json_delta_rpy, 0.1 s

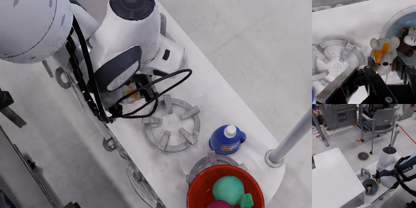R 611 86 72, 1 1 -100, 15 99 1, 40. Camera 418 -250 983, 20 29 -94, 82 -58 0

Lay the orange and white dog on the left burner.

{"arm": {"position": {"x": 11.4, "y": -20.5, "z": 1.4}, "rotation": {"roll": -0.3, "pitch": 1.4, "yaw": 0.1}, "grip": 0.00}}
